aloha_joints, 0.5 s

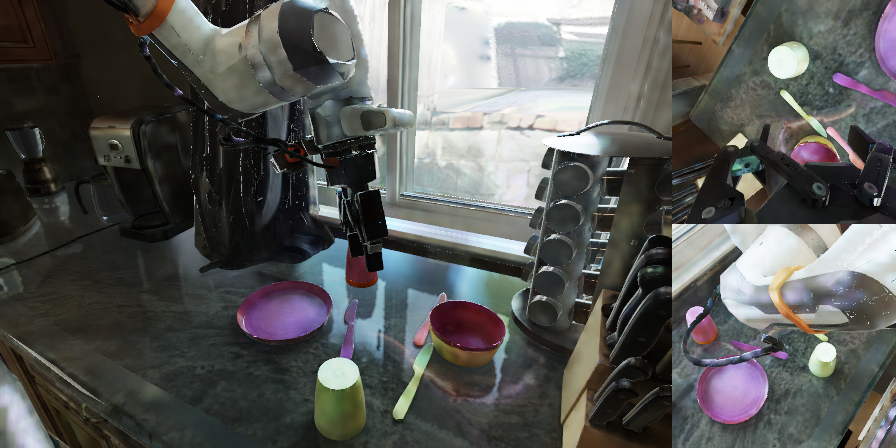R joints -17 -12 -1 -143 -20 125 43, 385 -180 200, -18 -24 -95, 73 62 -29, 88. Camera -12 -356 457, 80 45 -41, 47 -88 -4
[-0.290, -0.210, -0.014, -2.499, -0.348, 2.176, 0.759, 1.00]

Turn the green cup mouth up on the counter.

[-0.402, -0.271, 0.118, -2.745, -0.526, 2.349, 1.688, 1.00]
